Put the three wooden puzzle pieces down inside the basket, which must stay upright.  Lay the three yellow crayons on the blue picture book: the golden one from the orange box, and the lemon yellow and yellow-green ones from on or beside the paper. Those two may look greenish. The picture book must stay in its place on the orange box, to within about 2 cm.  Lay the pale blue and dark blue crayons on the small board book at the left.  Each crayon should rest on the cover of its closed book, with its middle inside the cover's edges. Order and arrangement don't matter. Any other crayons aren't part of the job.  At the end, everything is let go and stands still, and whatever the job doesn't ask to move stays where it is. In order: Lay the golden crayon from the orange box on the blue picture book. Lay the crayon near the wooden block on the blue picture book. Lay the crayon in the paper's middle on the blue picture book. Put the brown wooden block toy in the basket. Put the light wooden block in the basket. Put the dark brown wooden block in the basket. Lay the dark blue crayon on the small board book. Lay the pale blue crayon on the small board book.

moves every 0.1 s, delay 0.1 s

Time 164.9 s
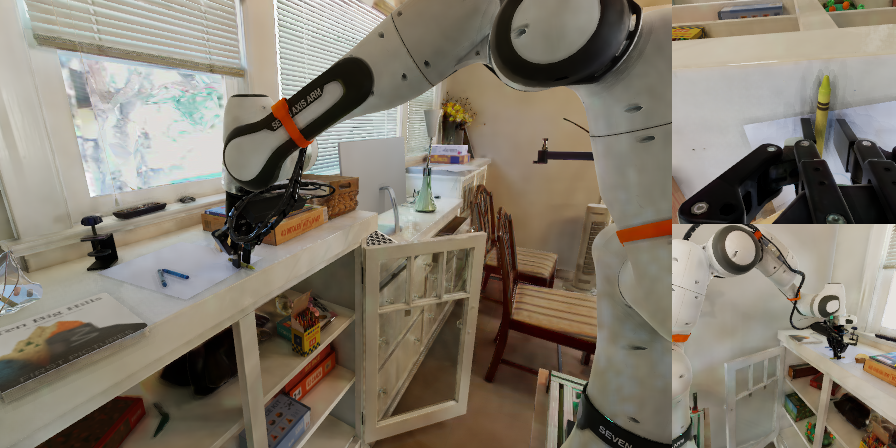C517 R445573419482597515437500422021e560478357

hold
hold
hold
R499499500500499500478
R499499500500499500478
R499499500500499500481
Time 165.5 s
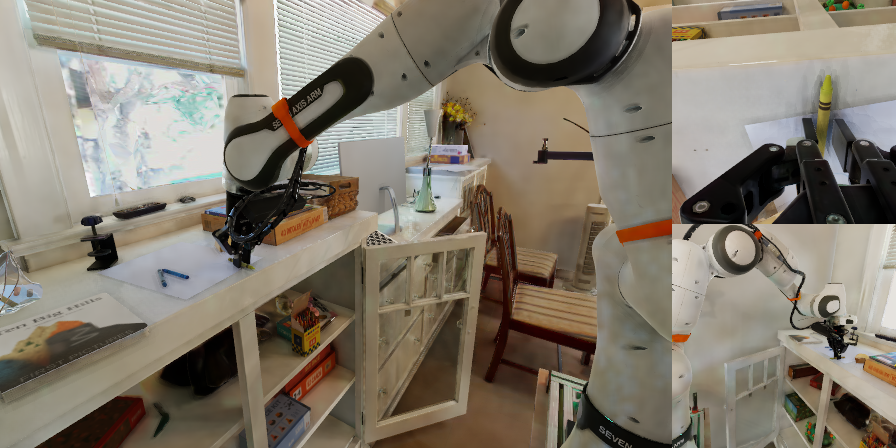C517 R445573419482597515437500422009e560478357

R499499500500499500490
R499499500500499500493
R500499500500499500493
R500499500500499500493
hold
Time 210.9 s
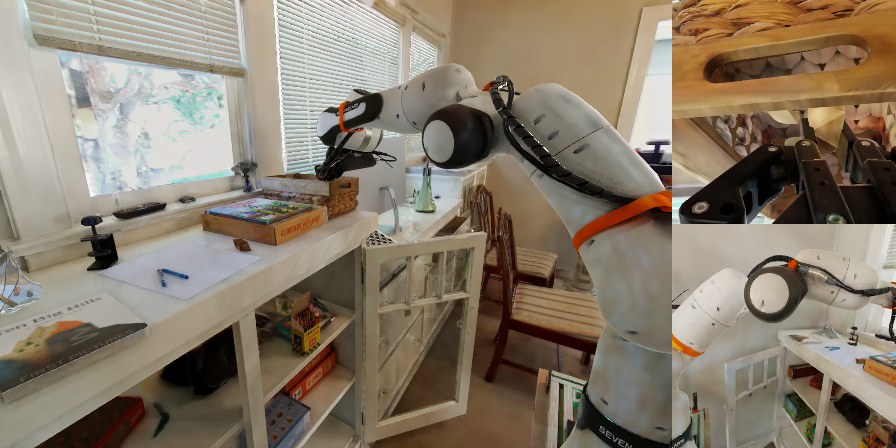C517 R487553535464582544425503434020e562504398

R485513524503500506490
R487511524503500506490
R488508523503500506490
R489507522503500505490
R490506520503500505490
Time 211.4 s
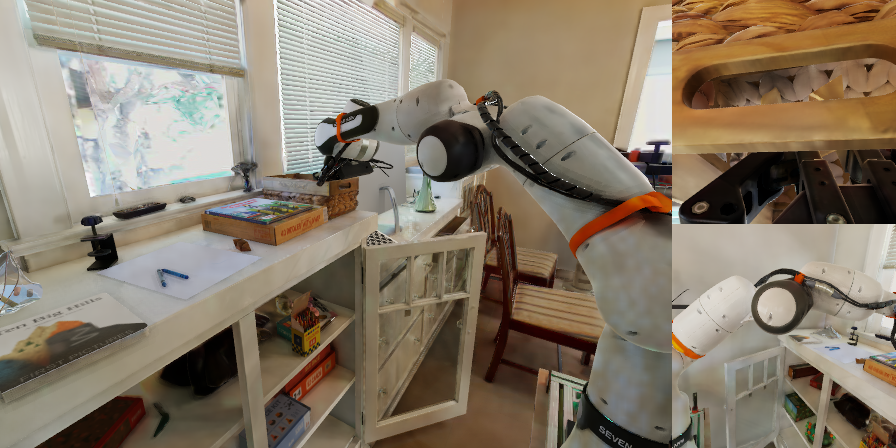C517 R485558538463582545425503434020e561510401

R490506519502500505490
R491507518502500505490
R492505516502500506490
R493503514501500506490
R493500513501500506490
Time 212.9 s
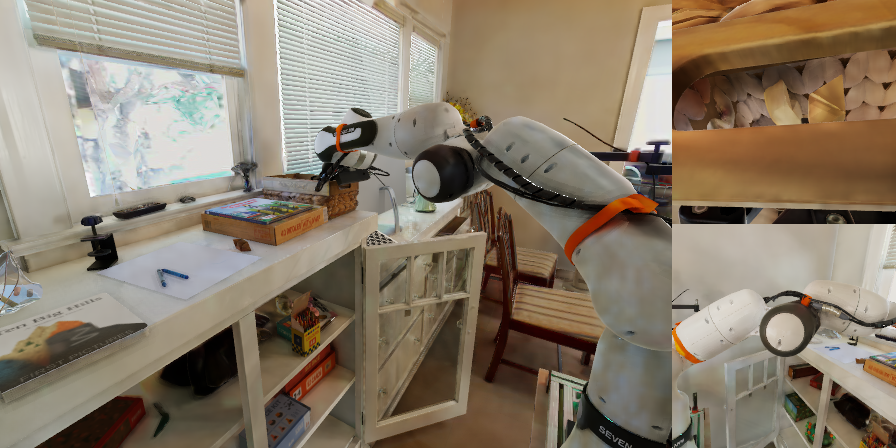C517 R482560543459578547425501434020e561519406

R502501498
R502501498
R502501498
R502501498
R502501498
R502501498
R501500499
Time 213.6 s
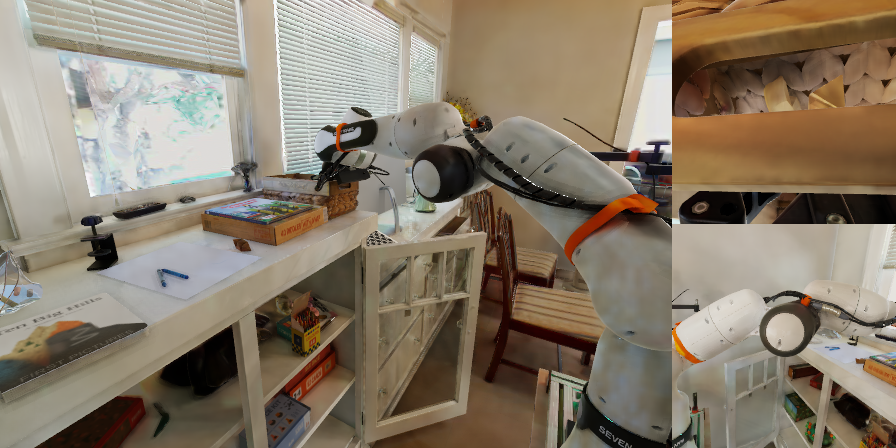C517 R482560543459579547425501433020e561519406

hold
R500499499
hold
hold
hold
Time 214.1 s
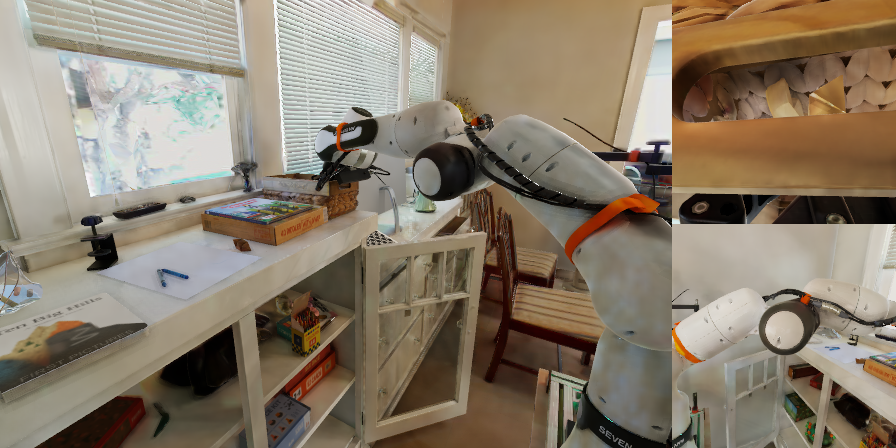C517 R483560543459579547425501434020e561518406

R499500499500500500514
R500500500500500500514
R500500500500500500514
R500500501500500500508
hold
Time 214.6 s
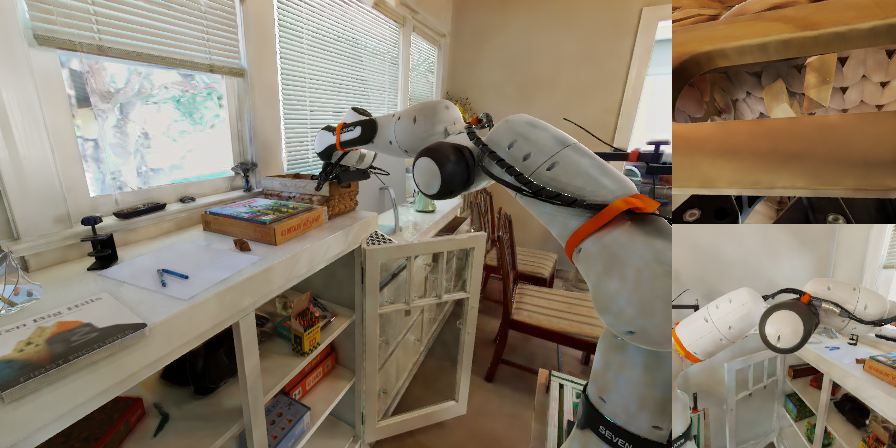C517 R482560543459579547425501433034e561518405

hold
hold
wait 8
R507486493
R513473485499500499500
R516456469497501497500
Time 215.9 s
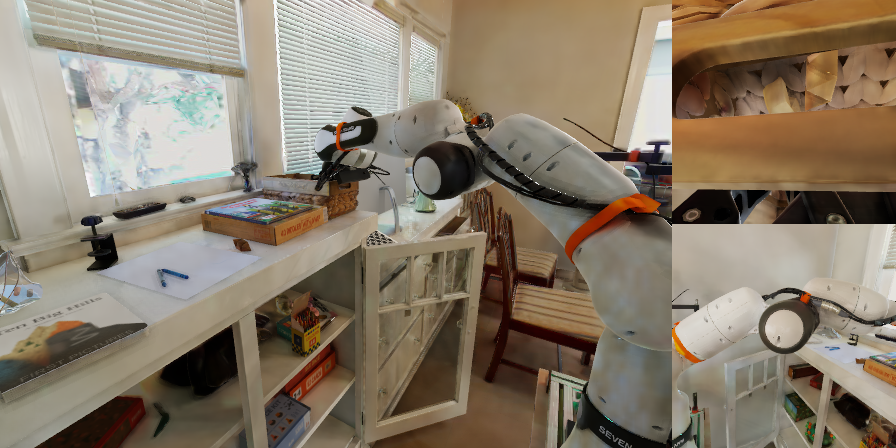C517 R483558543459578547425501433034e561515403

R517445455494502494500
R512445437491502492500
R509451426489504490500
R506467427490505490500
R503482433491506491500
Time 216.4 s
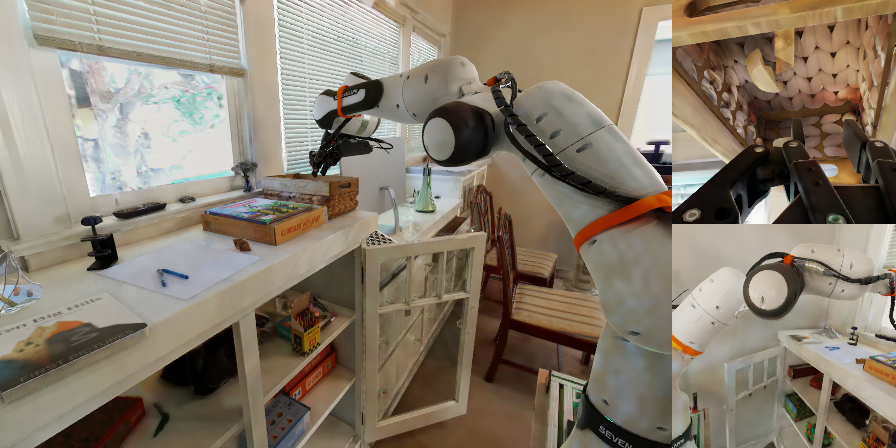C517 R482536526463583542426501433034e562500394

R502493439492506491500
R506501455493505493500
R504503458494505493505
R501503458494506493505
R497502453494506492500
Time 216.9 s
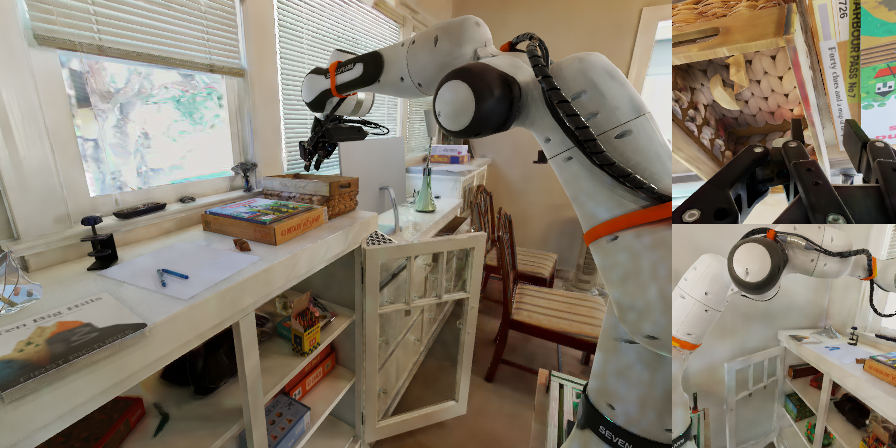C517 R479534509469588537425501434039e562490384

R498501460495505494500
R496502459496505494500
R496504459496506493500
R494506455495506492500
R496505463496506493500
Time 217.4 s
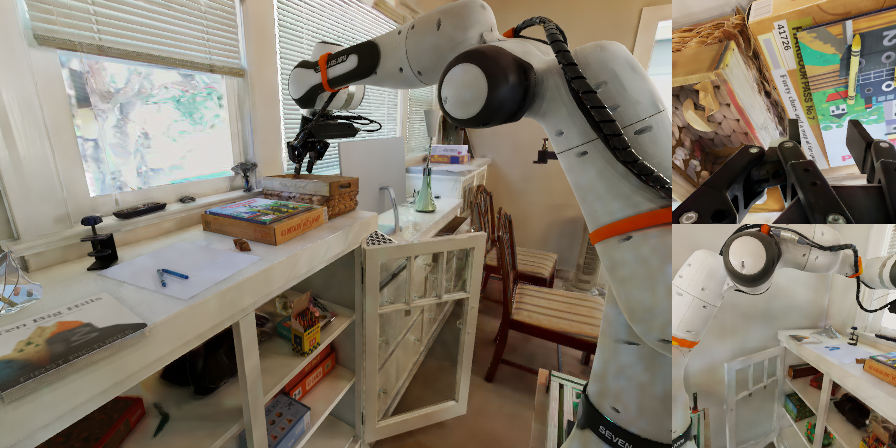C517 R472534495475591532424502435039e561487378

R494506463496506494500
R494508463497506493500
R491510460496506493500
R494508467497505493500
R492509467497505493500
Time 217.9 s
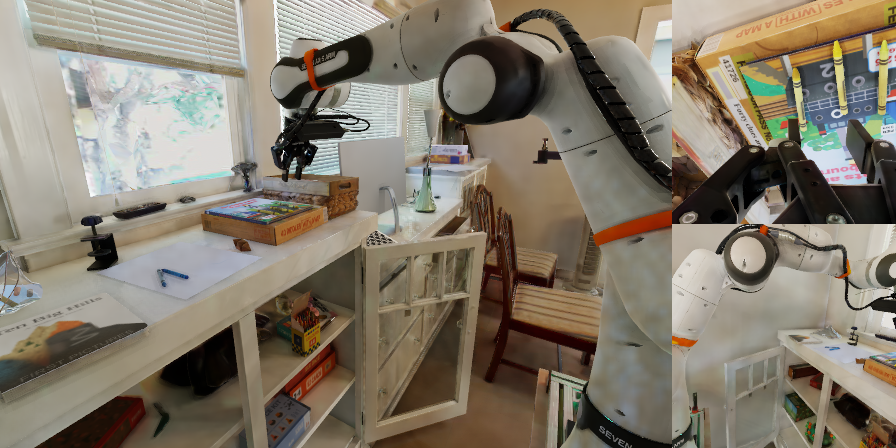C517 R465537481480594527423502436039e558486374

R491510467497506493500
R488512464497506493500
R490510472499506494500
R487512473499506493500
R485515473498506493500
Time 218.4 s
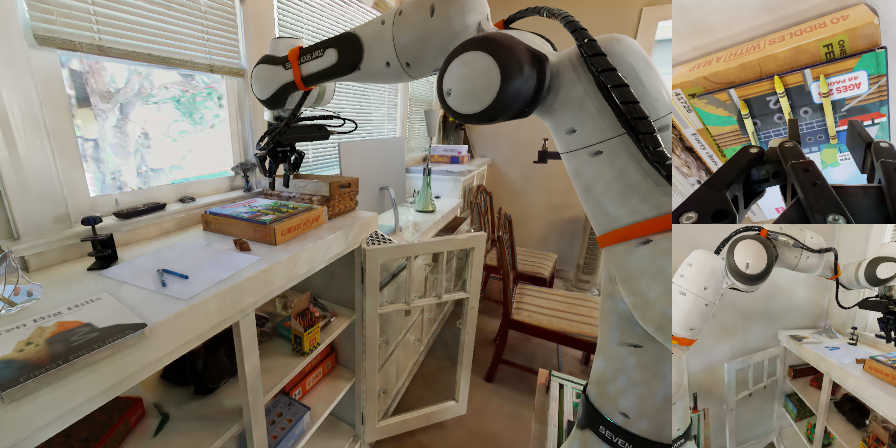C517 R459541468486596522422503437039e555486371

R481517470498506492500
R483513478499506493500
R480513479500506493500
R478514479500506493500
R476515478500506493500
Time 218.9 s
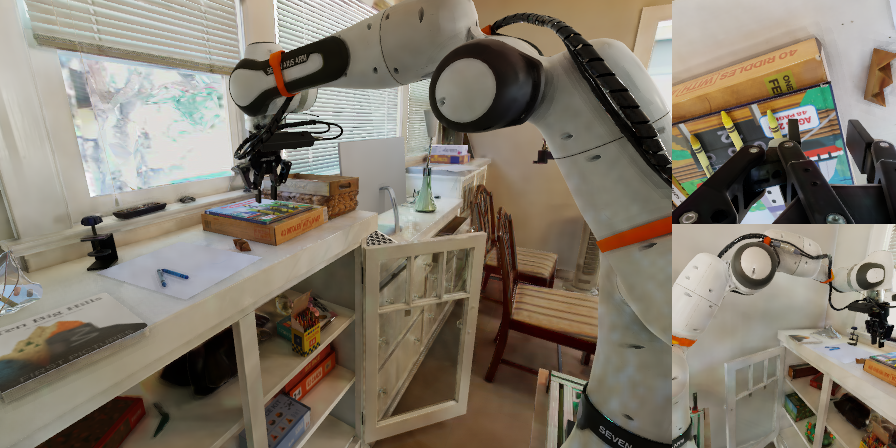C517 R452547456492598517421504438039e550489369

R478513483500506493500
R479512487501505494500
R481510492502505495500
R482509494502505496500
R484508495502505497500
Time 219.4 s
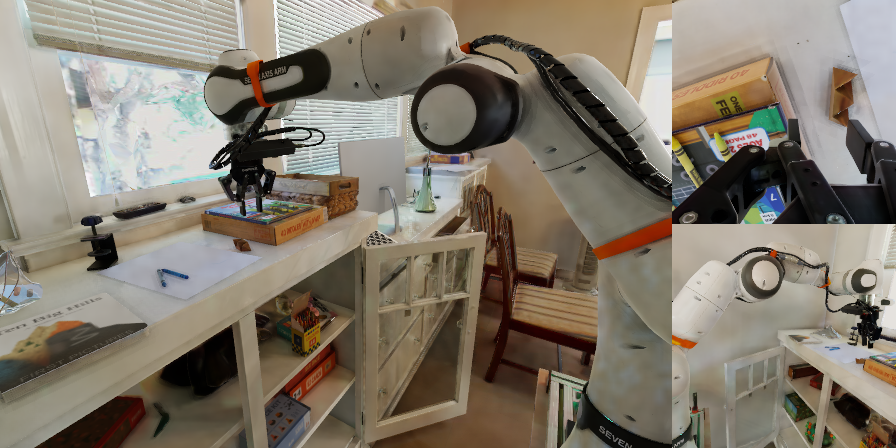C517 R444552448497599514421506439039e545495369

R486506496502505497500
R489505497502505498500
R491504497502505498500
R492503497502505498500
R492503497502505498500
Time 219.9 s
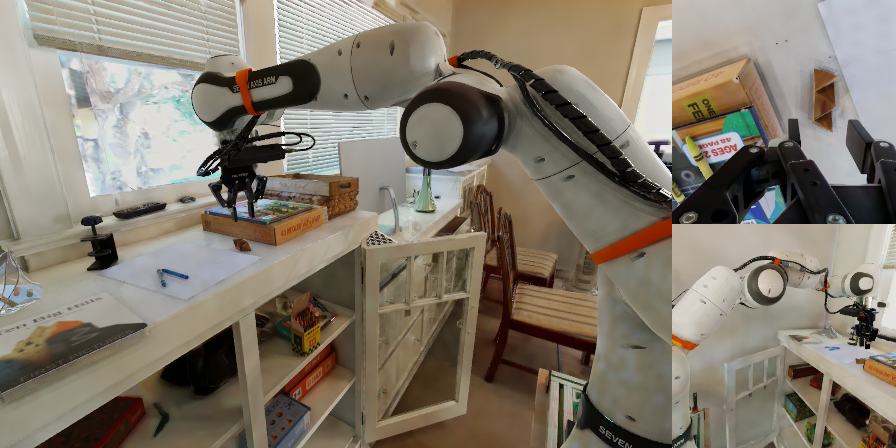C517 R440555445498599514421507439039e541499370

R492503497502504498500
R493503498502504498500
R495502500502504498500
R497501501502505498500
R498500502502505498500
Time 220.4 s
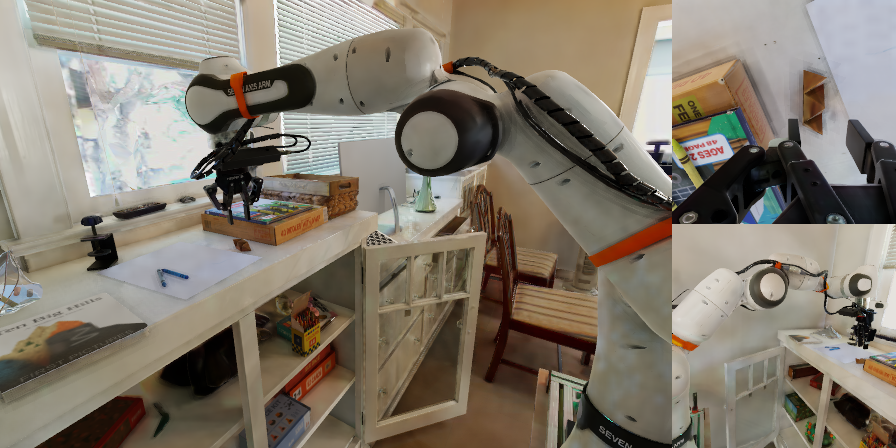C517 R439556444498599514421507439039e540501370

R499500502502505498500
R499500502502504499500
R499500503502503499500
R500500503502502499500
R501500502
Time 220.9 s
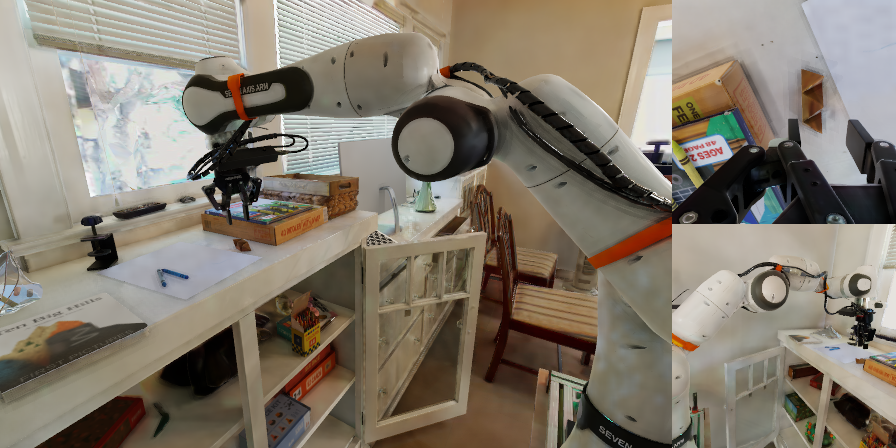C517 R438556444500599515419509442039e539502370

hold
hold
hold
hold
R500513499504497502500
R500524498508495503500
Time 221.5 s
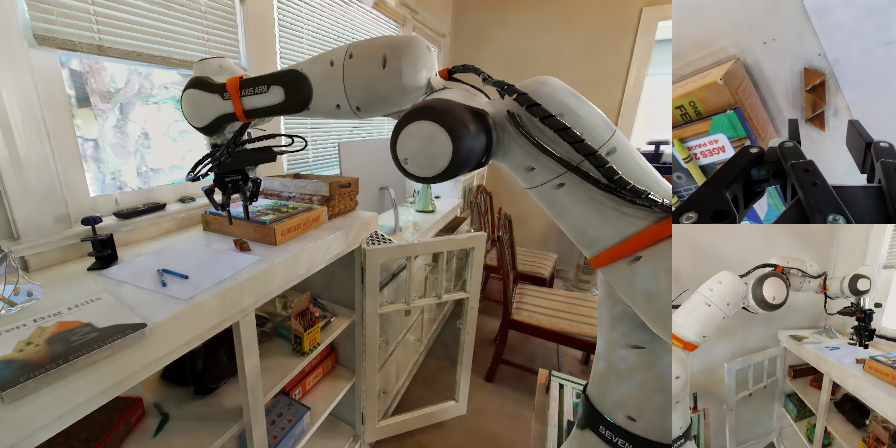C517 R438556445500599517419510442039e539502370

R501530496509494504500
R506531493506495503500
R510525493503496502500
R513519496502498502500
R513514499502498502500
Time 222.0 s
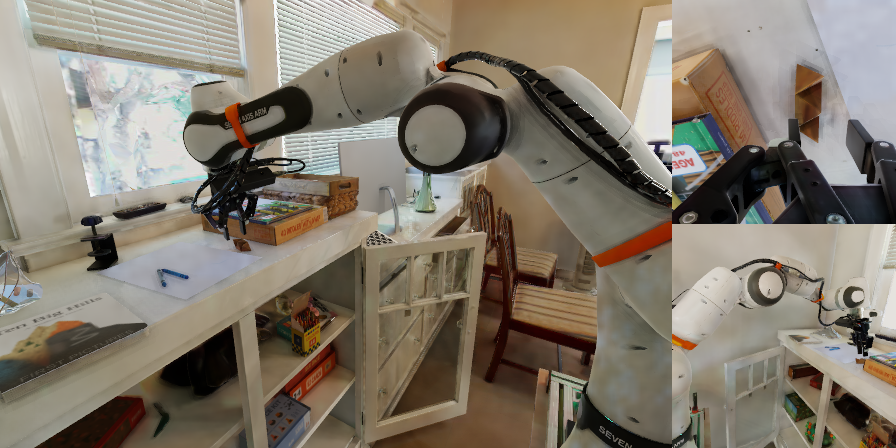C517 R435567446497597524422513439039e540499367

R511510500
R510508499
R509507499
R508507499
R507508499502498502500
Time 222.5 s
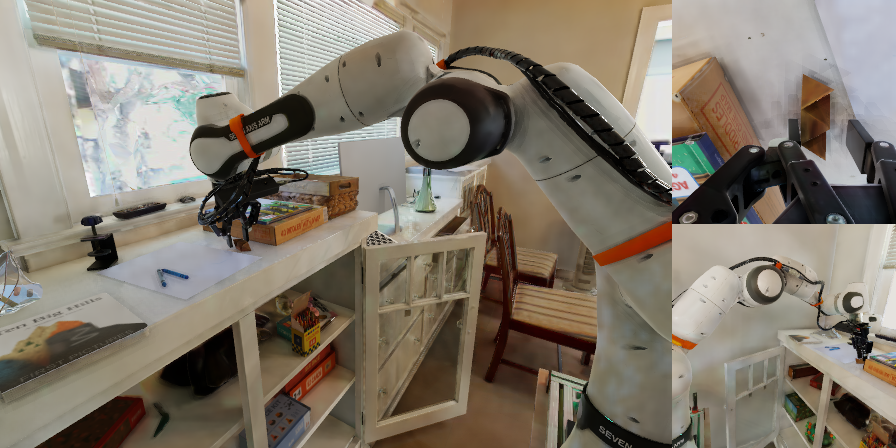C517 R436571447496597525422513439039e540498366

R507506499502498502500
R507503499
R508500498
R508498498
R508498498
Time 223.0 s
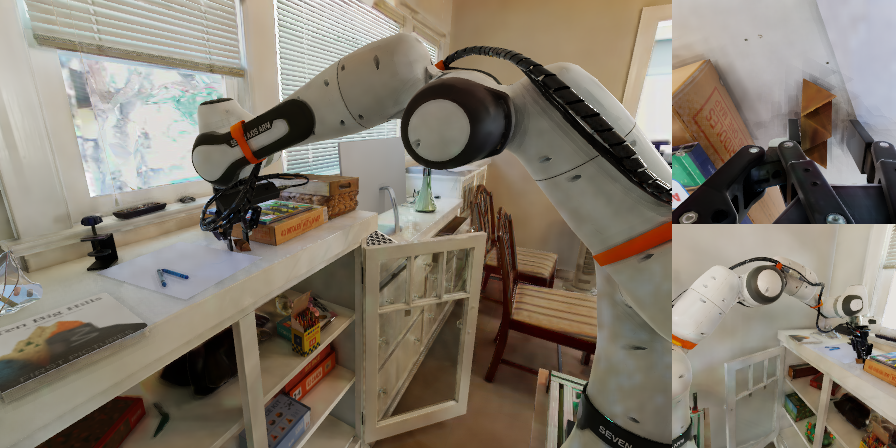C517 R436573447495597526422512439039e541498366

R508498498
R510501497
R512506497
R511511497
R509513499
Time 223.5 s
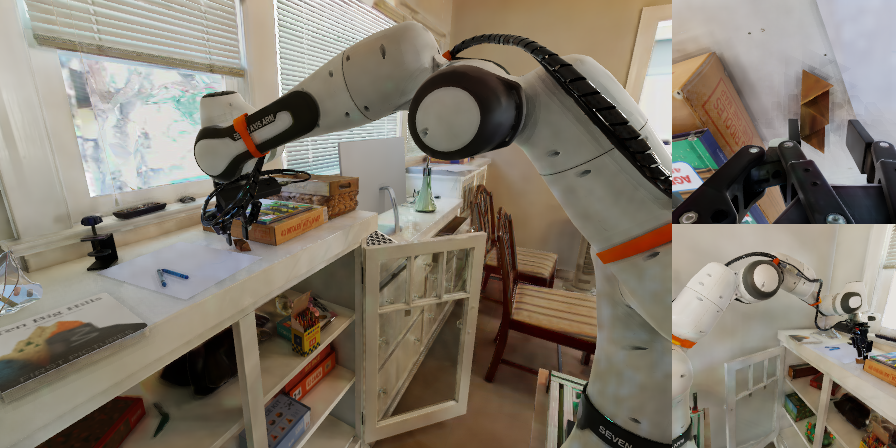C517 R436570446493596527422511438039e542495364

R505511500
R501506501
hold
R497498501
R497498501
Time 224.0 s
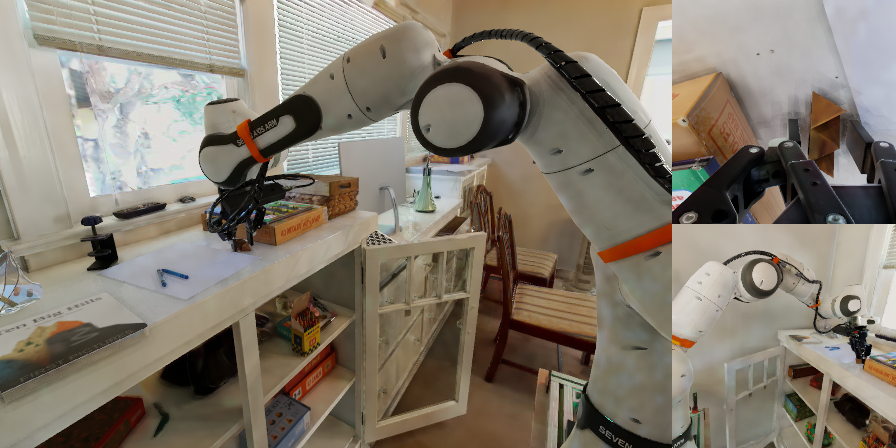C517 R438573446494596526423512438039e543494364

R497498501
R497498501
R497498501
R497498501
R498499501
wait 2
R500502501
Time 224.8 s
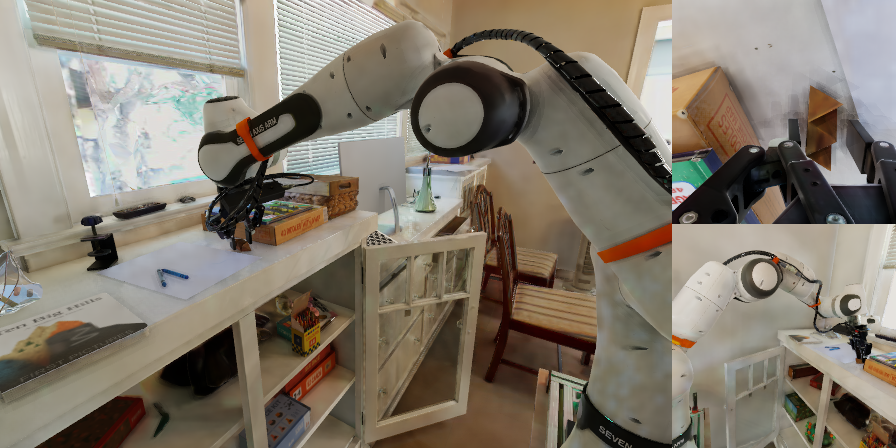C517 R438572446493596527423512438039e543494364

R500502501
R500503500
R500505500
R500504500500501499460
R500503501500501499460
R499501501500501500463
R500500500500501500472
R500501500500501500478
